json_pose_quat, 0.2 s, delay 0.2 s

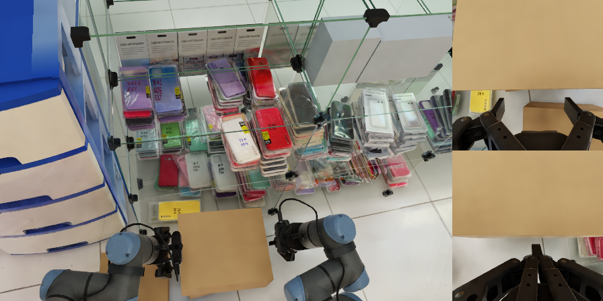R 286 -310 196, 20 36 -91, 98 -8 18, 1. L 315 14 185, 13 -38 -91, -98 8 -17, 88. Camera 16 5 1319, 49 -18 -86, -20 -98 9
{"right": {"position": [0.286, -0.310, 0.196], "rotation": [0.063, -0.709, -0.674, -0.198], "gripper": 0.001}, "left": {"position": [0.315, 0.014, 0.185], "rotation": [0.081, 0.649, -0.732, 0.190], "gripper": 0.088}}

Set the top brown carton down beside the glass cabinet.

{"right": {"position": [0.287, -0.295, 0.175], "rotation": [0.064, -0.709, -0.674, -0.198], "gripper": 0.000}, "left": {"position": [0.313, 0.000, 0.163], "rotation": [0.080, 0.649, -0.732, 0.189]}}
